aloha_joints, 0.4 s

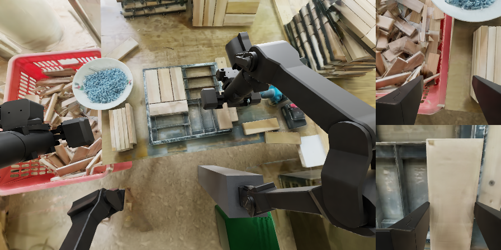R joints 14 104 77 -63 -5 5, 316 -139 69, -2 8 -100, 14 -99 -8, 40. L joints 26 60 54 -66 4 11, 196 313 146, 32 8 -94, 24 -97 0, 50. Camera 134 19 537, 23 -7 -97, -1 -100 7
[0.457, 1.040, 0.944, -1.147, 0.071, 0.199, 0.58, 0.244, 1.816, 1.350, -1.107, -0.079, 0.096, 0.46]

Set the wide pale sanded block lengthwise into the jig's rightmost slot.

[0.457, 1.041, 0.944, -1.147, 0.071, 0.199, 0.58, 0.248, 1.803, 1.232, -0.960, -0.077, 0.099, 0.33]
